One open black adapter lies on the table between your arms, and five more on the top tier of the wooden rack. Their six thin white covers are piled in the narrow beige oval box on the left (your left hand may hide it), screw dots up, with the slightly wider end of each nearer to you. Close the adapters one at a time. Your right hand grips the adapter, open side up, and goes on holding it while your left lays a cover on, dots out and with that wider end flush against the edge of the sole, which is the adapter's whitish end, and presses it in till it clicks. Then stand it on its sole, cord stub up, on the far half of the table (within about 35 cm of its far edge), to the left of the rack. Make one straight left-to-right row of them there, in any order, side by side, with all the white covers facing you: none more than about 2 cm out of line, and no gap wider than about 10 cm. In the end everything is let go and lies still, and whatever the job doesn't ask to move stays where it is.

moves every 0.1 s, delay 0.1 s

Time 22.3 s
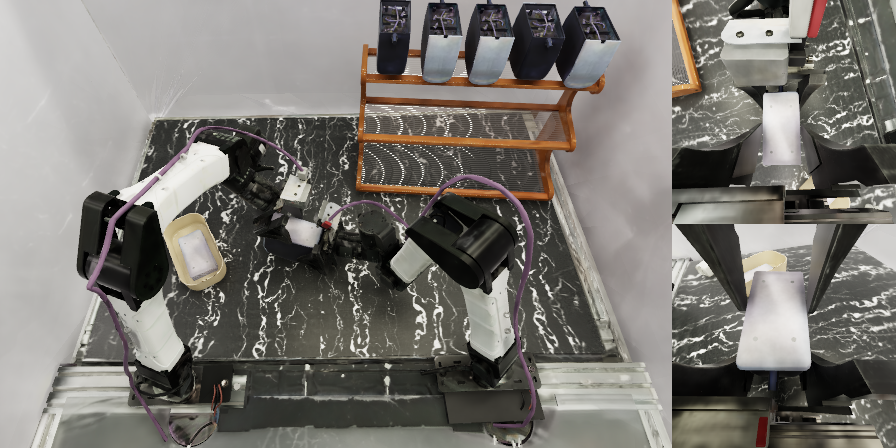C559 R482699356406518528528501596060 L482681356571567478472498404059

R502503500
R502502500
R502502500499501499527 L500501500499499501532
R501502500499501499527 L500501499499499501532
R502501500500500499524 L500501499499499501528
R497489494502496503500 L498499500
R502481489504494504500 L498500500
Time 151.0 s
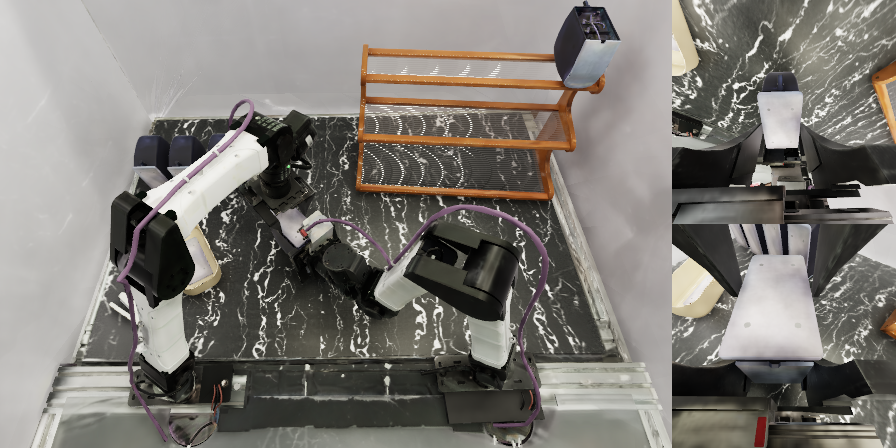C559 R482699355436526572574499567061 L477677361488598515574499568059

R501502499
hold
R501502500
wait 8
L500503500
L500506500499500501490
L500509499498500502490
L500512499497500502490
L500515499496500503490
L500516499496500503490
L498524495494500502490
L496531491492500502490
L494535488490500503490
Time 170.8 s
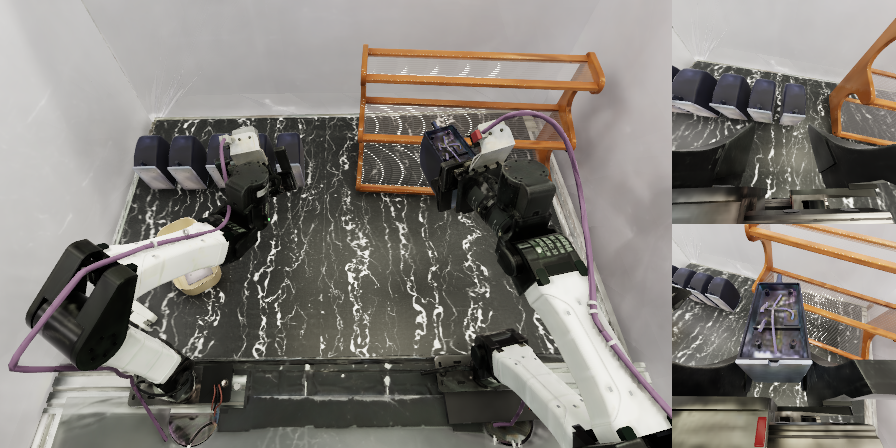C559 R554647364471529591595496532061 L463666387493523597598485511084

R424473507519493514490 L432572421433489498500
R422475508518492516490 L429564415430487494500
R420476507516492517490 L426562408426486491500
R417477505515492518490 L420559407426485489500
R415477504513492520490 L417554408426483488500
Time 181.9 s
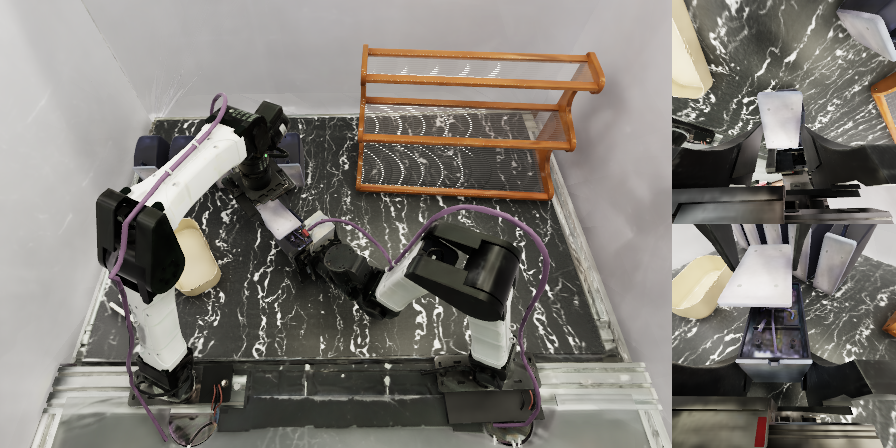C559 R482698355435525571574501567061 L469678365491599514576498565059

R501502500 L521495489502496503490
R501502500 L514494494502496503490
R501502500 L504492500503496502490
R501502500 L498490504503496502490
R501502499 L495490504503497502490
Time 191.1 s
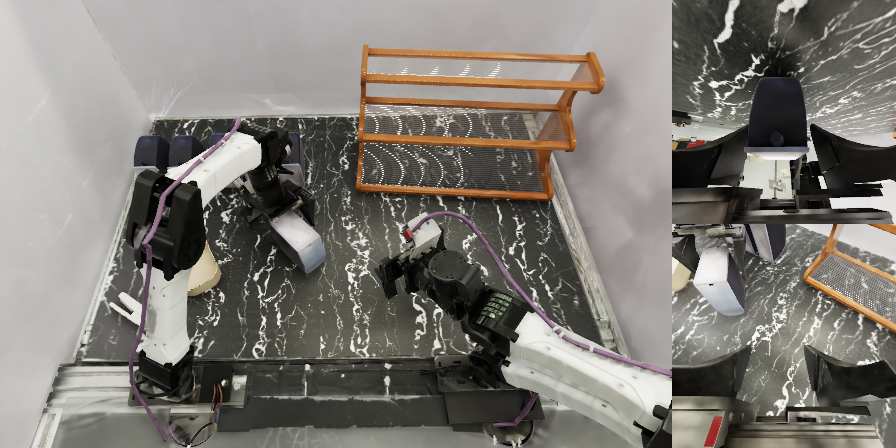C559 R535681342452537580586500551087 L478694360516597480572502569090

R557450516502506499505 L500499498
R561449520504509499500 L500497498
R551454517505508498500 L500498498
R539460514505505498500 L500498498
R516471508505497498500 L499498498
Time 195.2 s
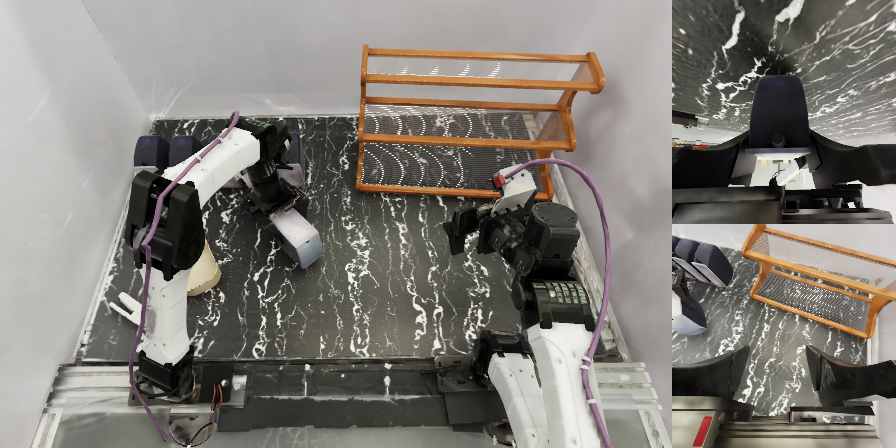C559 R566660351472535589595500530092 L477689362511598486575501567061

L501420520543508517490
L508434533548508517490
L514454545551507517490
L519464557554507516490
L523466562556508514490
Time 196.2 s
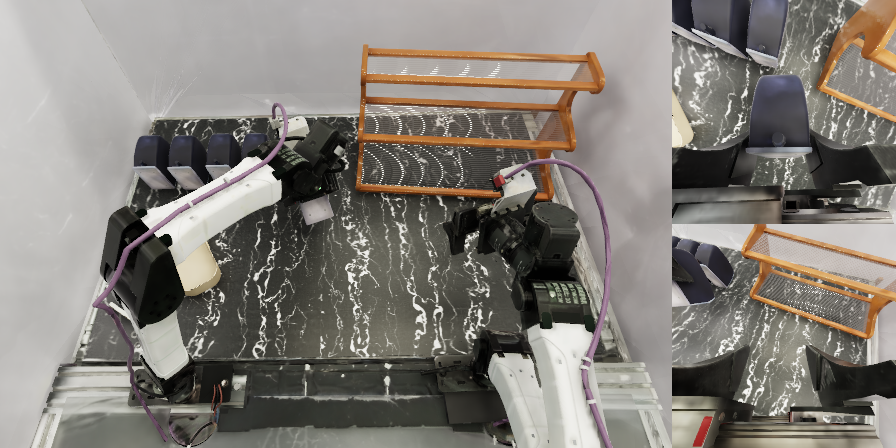C559 R566660351472535589595499530092 L489670377490571570596487526061

L517432547553503504490
L514429542552502502490
L512426538551501500490
L510424534551500499490
L509430530549500499490
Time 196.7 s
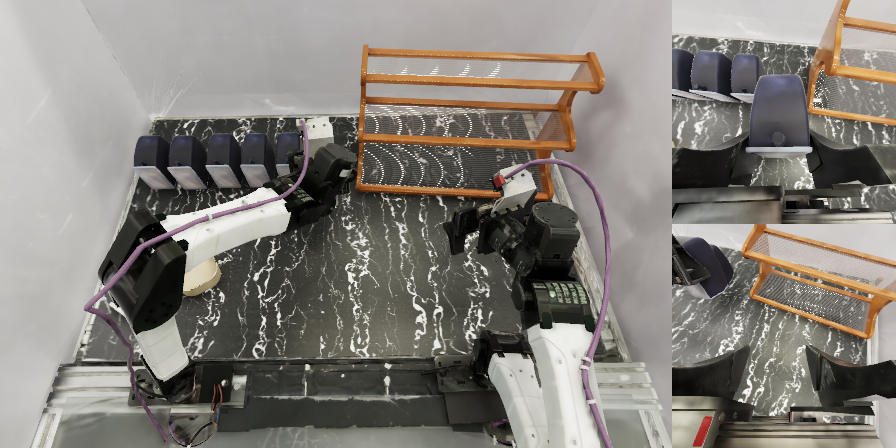C559 R566660351472535589595499530092 L495669387496542591600495507061

L509437528547500499490
L510451529542501499490
L511467532537501499490
L508479538530501498490
L503485543525500496490
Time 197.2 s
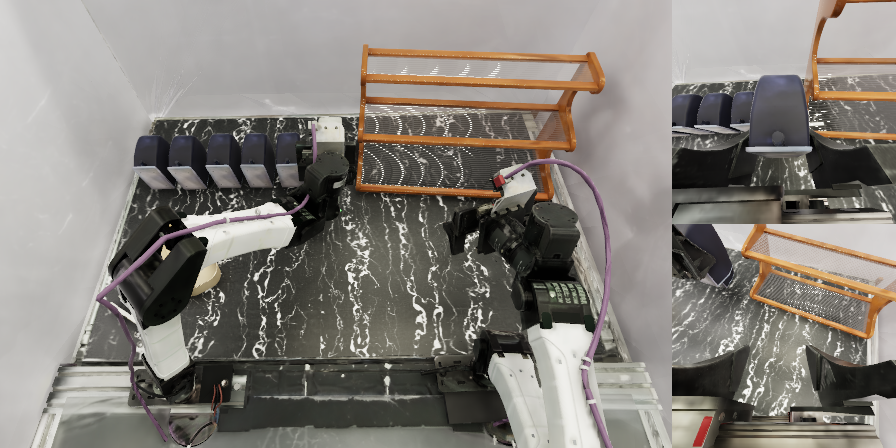C559 R566660351472535589595499530092 L499665395501515599600503498061

L499480546521499493490
L494469549520498489490
L496458546521497486490
L501454541521498485490
L503460529519499487490
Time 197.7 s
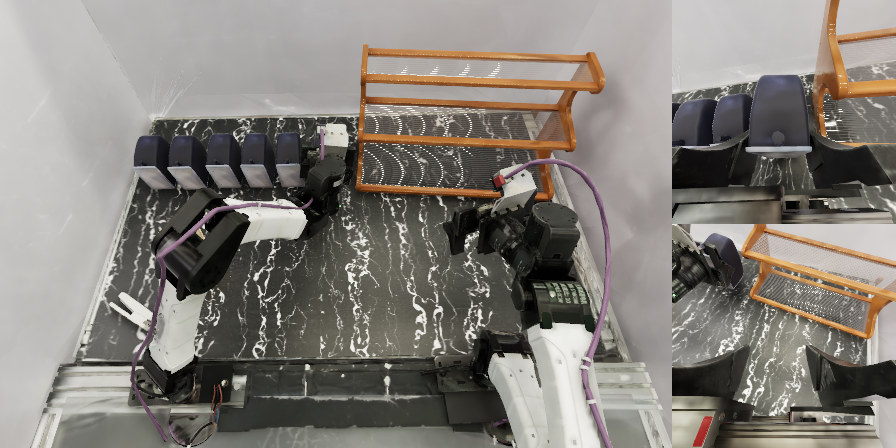C559 R566660351472535589595499530092 L496679408500514599599511498061

L504469522516499489490
L505471515515500490490
L504468514516499490490
L503459513517499489490
L503452513518498488490
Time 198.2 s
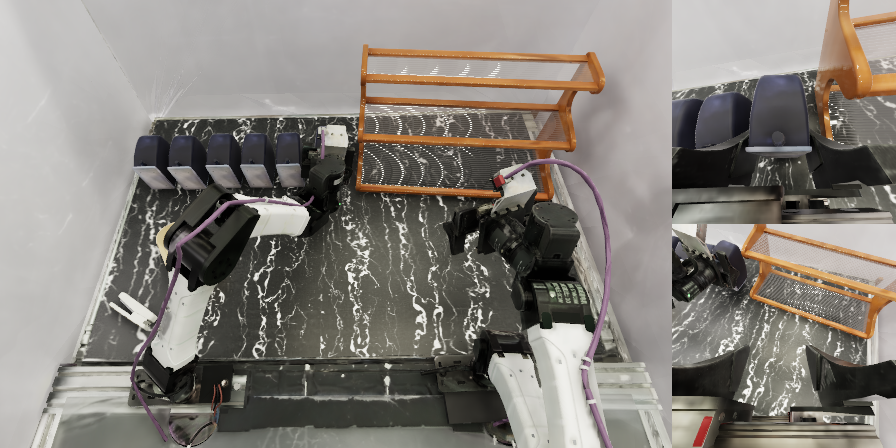C559 R566660351472535589595499530092 L496686412500517599599513497061

L503448513519498488490
L503448513519498488490
L503448513519498488490
L503448513519498487490
L503449512518498487490
L503453510517498488490
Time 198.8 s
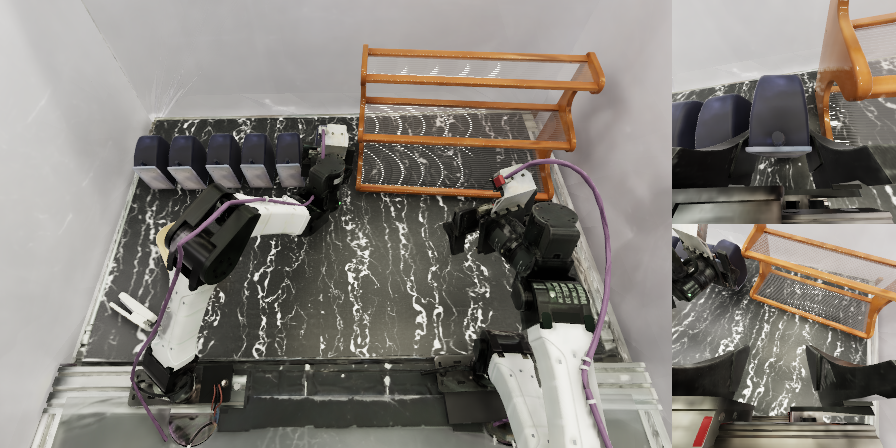C559 R566660351472535589595499530092 L496684413501515599599513498061

L502461507515498489490
L502468504513499491490
L501474503511499492490
L502479502509499493490
L502483501507500494490
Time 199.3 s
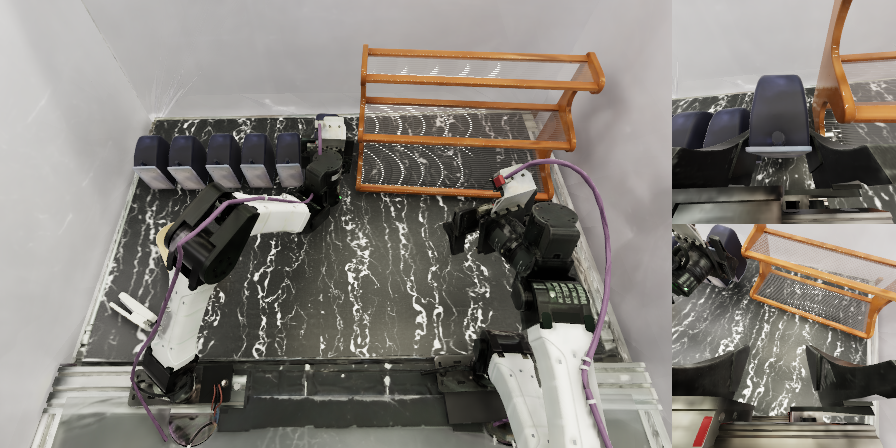C559 R566660351472535589595499530092 L497677415500506600600507500061

L502488501505500496490
L502492500503501497490
L502496500
L502499499
L502501499
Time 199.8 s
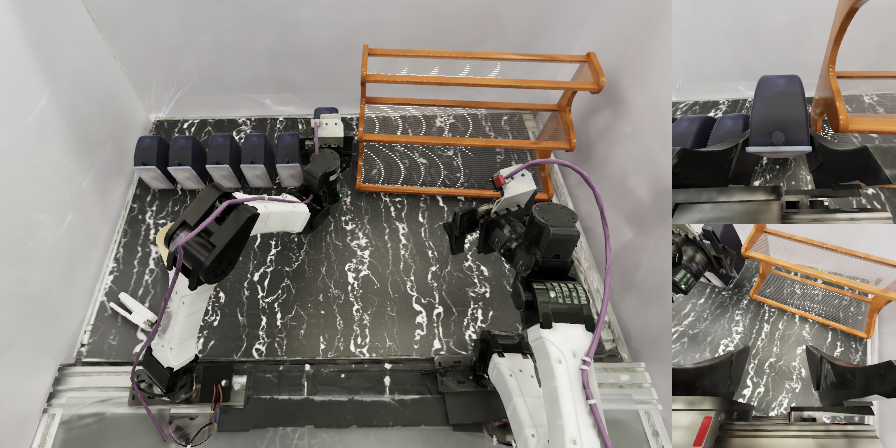C559 R566660351472535589595499530092 L497673416499500600600502501061

L502501499
L502502499
L502505499
L501508499
L501516500498501499490
L500524500
L500534500497501499490
L500544500495501500490
L499552499494501501490
L498554498493501502490
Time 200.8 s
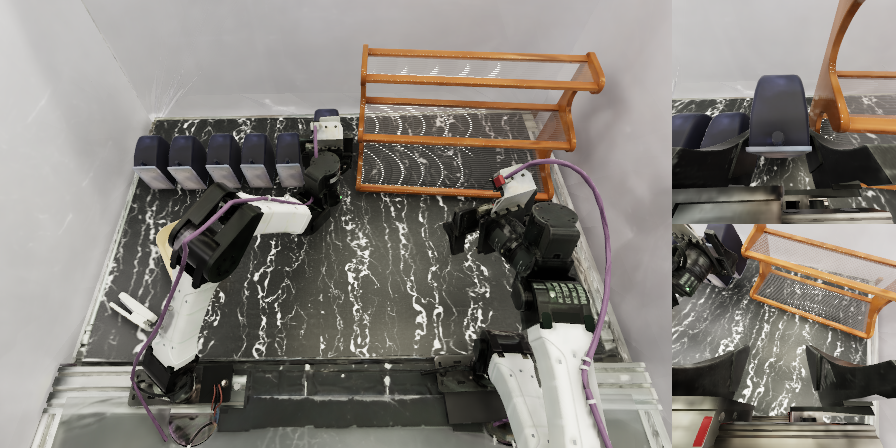C559 R566660351472535589595499530092 L497676416499500600600500501061

L497549498494501501490
L496544497495501501490
L496537497496501501514
L496533497496500501512
L496529497497500501511
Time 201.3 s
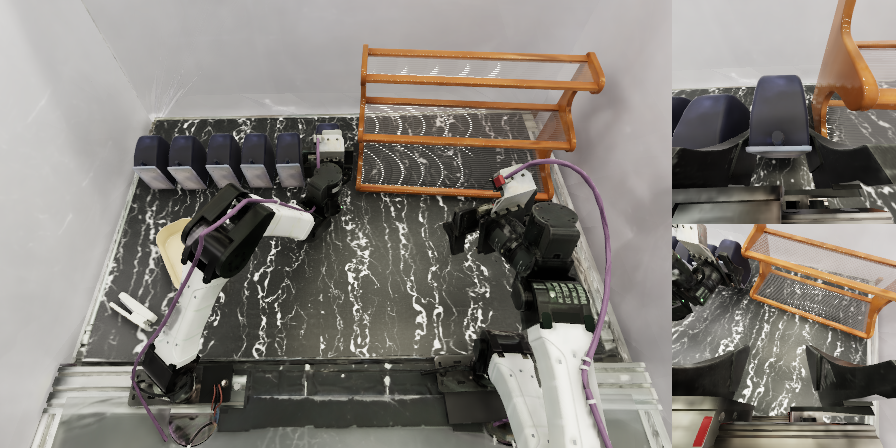C559 R566660351472535589595499530092 L498685416499501600600500501067

L496540496492501505500
L495548495488501508500
L495554494486501509500
L495556491485500510500
L495555488485500510500
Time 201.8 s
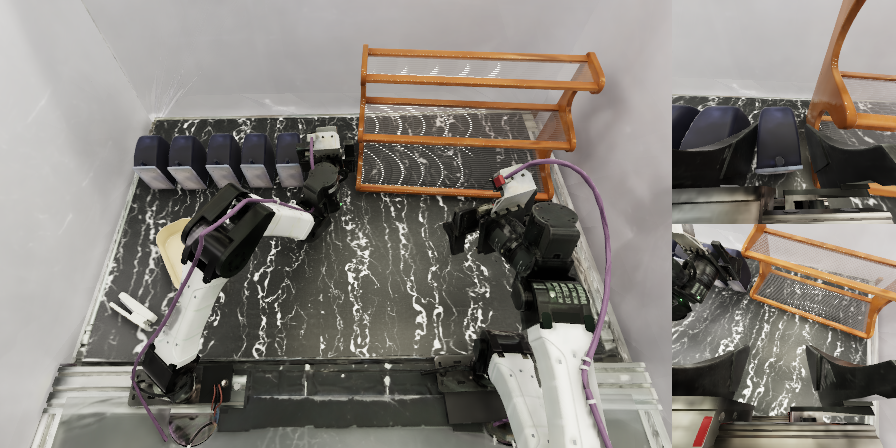C559 R566660351472535589595499530092 L498679417498492600600493501072

L494552477485499510500
L492549466485499510500
L491534453485498511511
L496510444487499509511
L495485439486500508512
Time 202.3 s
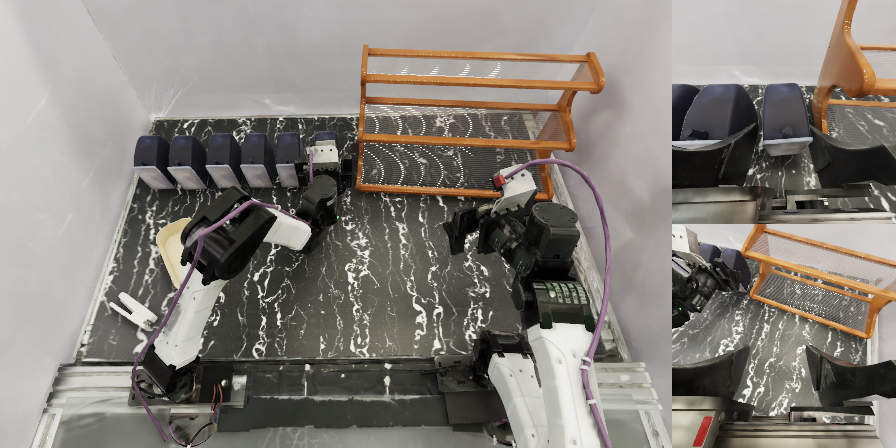C559 R566660351472535589595499530092 L496687409499499600600498501079

L489478437483500509500
L469490434473499513505
L452509431464498517500
L438522429458498520500
L432528425454499521500
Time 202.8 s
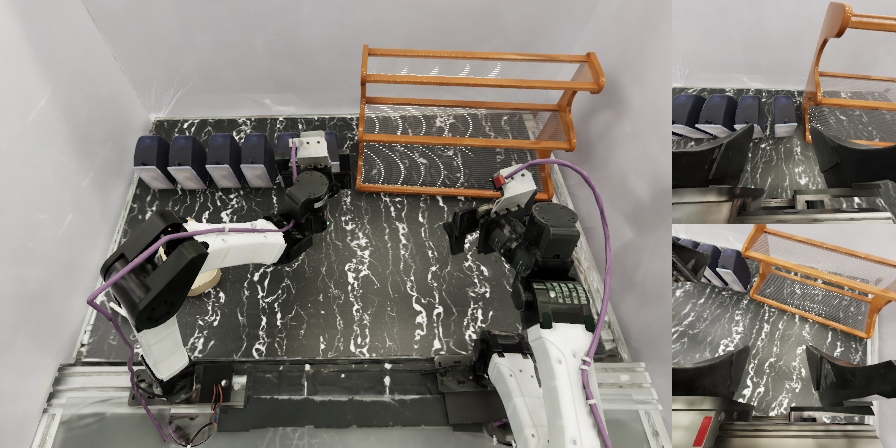C559 R566660351472535589595499530092 L492660390502505600600492499088

L432518429458500518500
L432502431462501514500
L437495438467500511500
L444488447473499508500
L461504460477500509500
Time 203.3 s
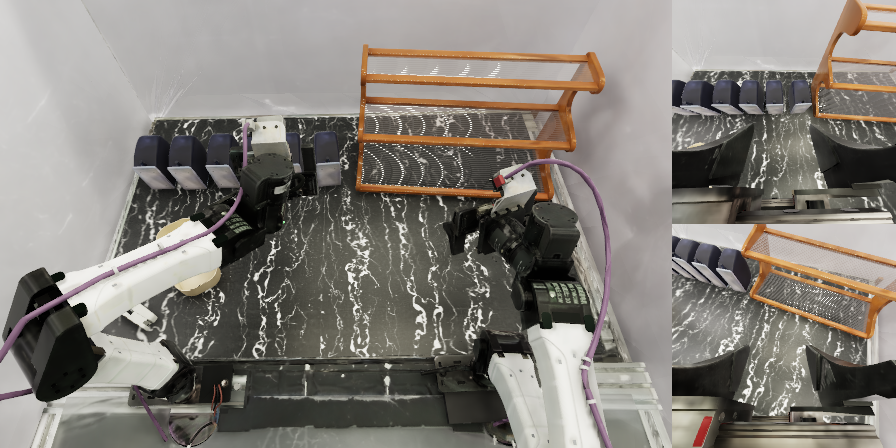C559 R566660351472535589595499530092 L476645374503526597600492499088

L476534472477501512500
L487558482476501516500
L490560487478501516500
L491551489481500514500
L491546490484499513500
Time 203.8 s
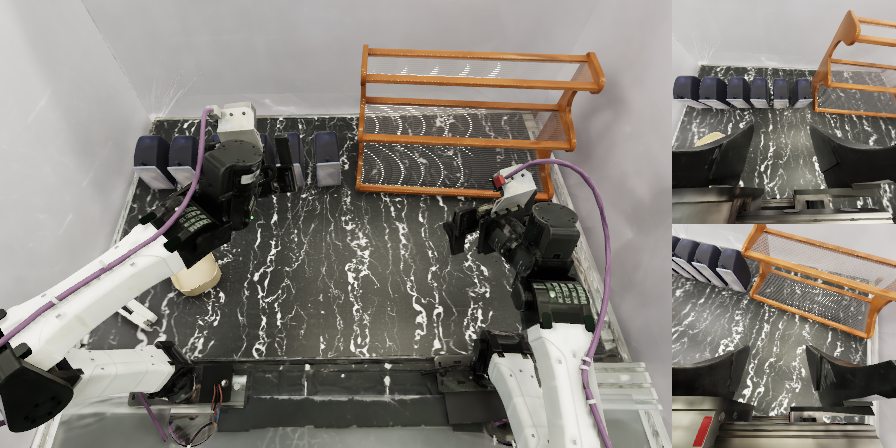C559 R566660351472535589595499530092 L470638368504531595600490499088

L491544490484499513500
L491543491485499512500
L491540491486499512500
L491532491488499510500
L491524491491499508500
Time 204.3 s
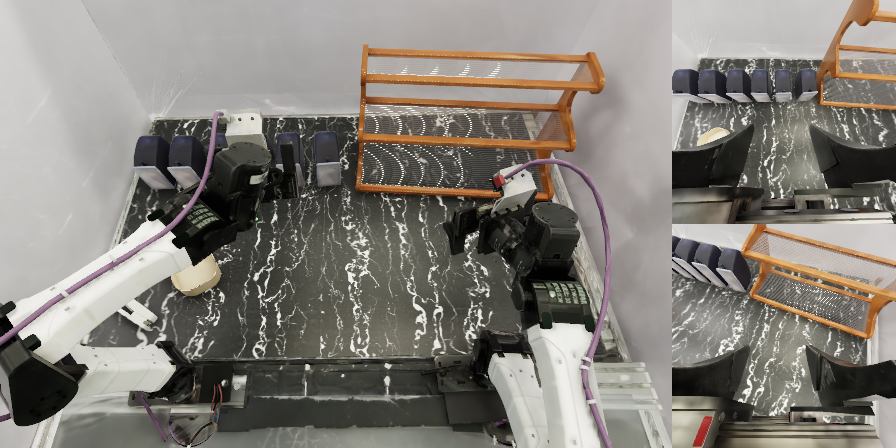C559 R566660351472535589595499530092 L470644367502538592600495499088

L492518492493500506500
L494512494496500504500
L496506496498500503500
L498501499
L499497500
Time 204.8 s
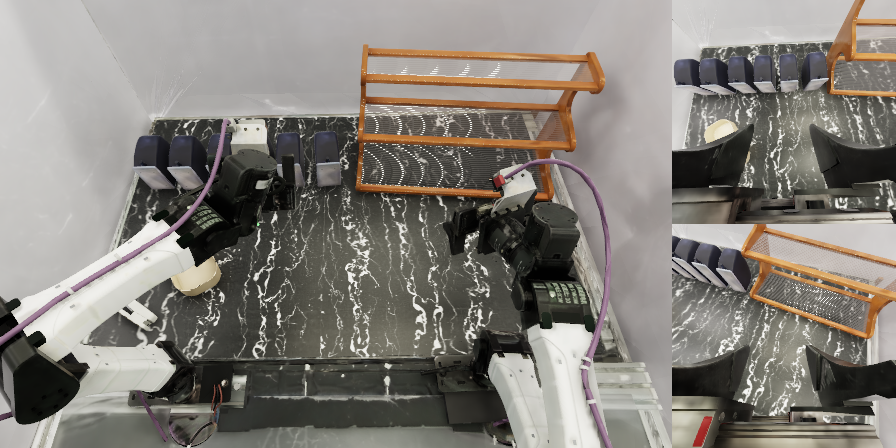C559 R566660351472535589595499530092 L468650365499545589600502500088

L499496501
L500496501
L500496501
L500496501
L500496501
L500496501
L500496501
L500496501
L500496501
L500497500
L500497500
L499498500
hold
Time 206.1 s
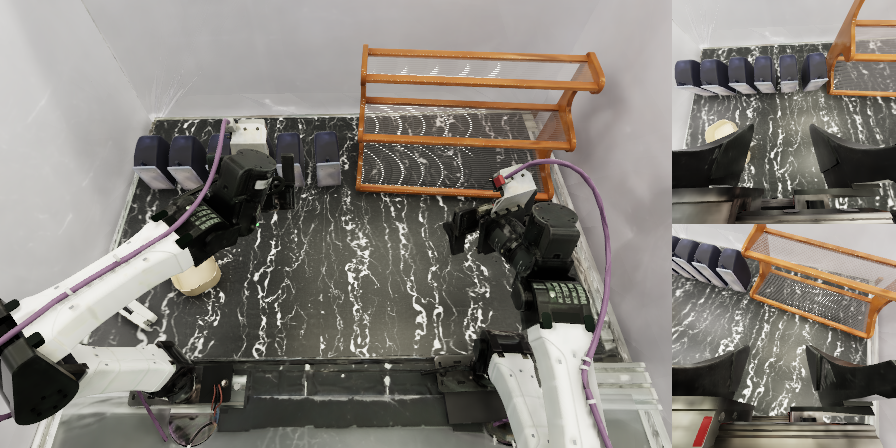C559 R566660351472535589595499530092 L468649365500544590600502500088

hold
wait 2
L492510496494498499495
L484519492489496497495
L467534484479493495487
L456547476470491492491
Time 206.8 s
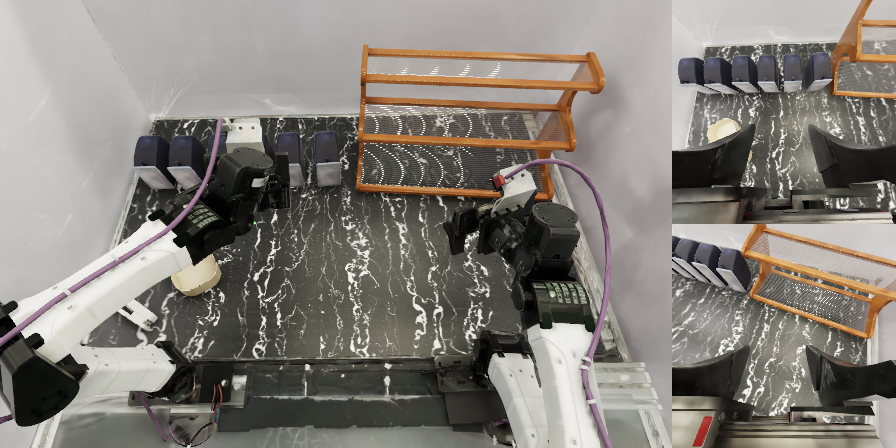C559 R566660351472535589595499530092 L464650365497547588600501503083

L447555472465489489484
L444559470463487487490
L443561470463486487484
L443559471463486487491
L443559475465485488487
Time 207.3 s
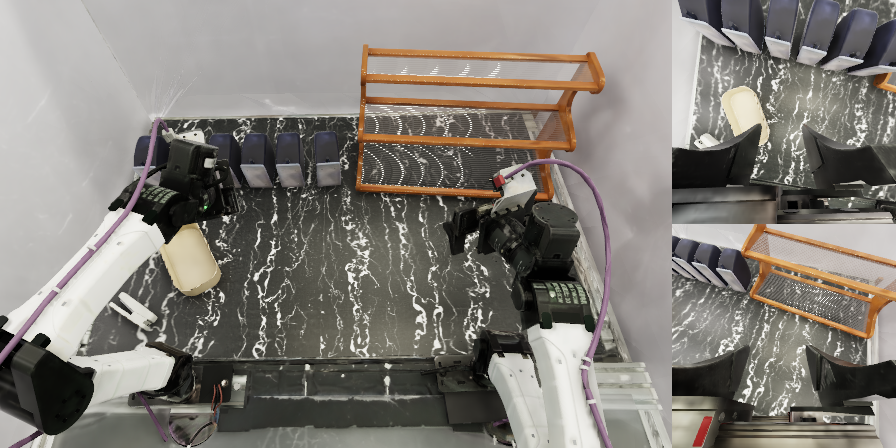C559 R566660351472535589595499530092 L438664361485573567596496527061

L443560478466485488493
L455557481471488490495
L467554483476491490500
L487545486484497492500
L500540488489501493500
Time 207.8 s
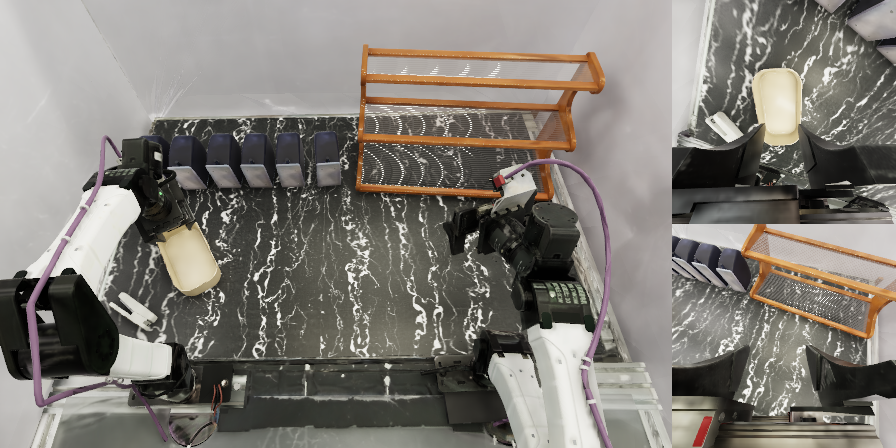C559 R566660351472535589595499530092 L414683357479591535586501551051

L507529492493503494500
L508519496496502495500
L508512499497502496500
L507510497497501496500
L507509496496501496500
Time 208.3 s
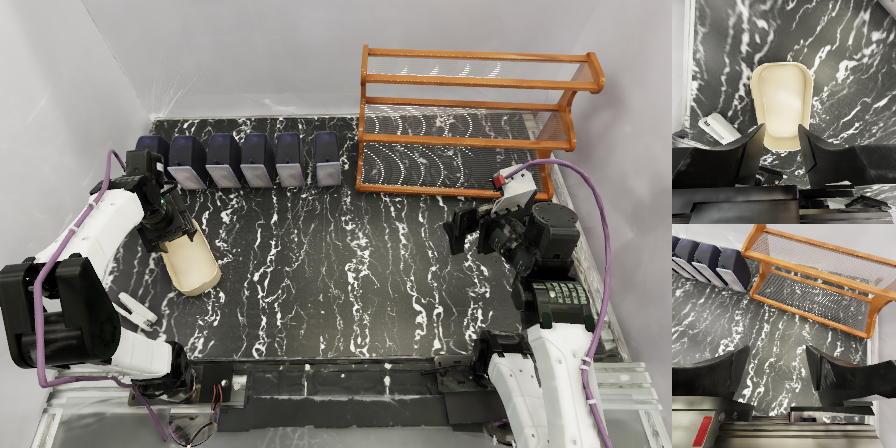C559 R566660351472535589595499530092 L413690355481593531586501551051

L507509495496501496500
L508509495496501496500
L508509494496501496500
L507508494496501496500
L505506495497501497500
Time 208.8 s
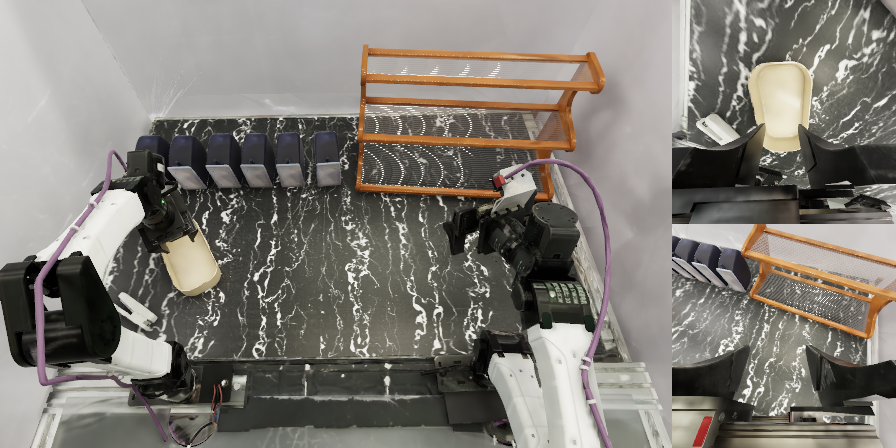C559 R566660351472535589595499530092 L414691355482594530586501550051

L503503497498500498500
L502501497
L500500497
L500500497
L500500498
